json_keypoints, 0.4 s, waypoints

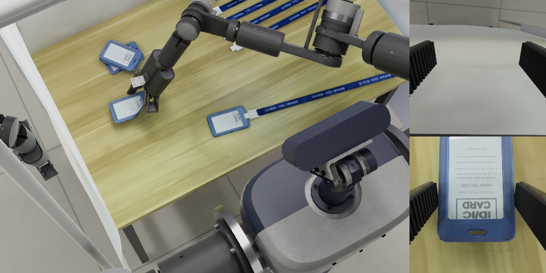R 545 157 53, 7 48 -87, 99 -14 0, 67. L 455 422 226, 25 -2 -97, 97 6 25, 74. Camera -137 310 1518, 32 -17 -93, -48 -88 0
{"right": {"points": [537.4, 99.8, 158.0, 502.2, 163.6, 53.1, 588.7, 151.2, 52.9]}, "left": {"points": [425.3, 424.8, 342.1, 500.5, 425.1, 237.3, 409.4, 419.4, 214.3]}}

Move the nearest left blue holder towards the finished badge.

{"right": {"points": [537.8, -5.7, 135.9, 487.2, 44.9, 32.1, 562.8, 59.7, 31.1]}, "left": {"points": [424.2, 422.3, 342.0, 499.3, 422.6, 237.3, 408.2, 417.2, 214.2]}}
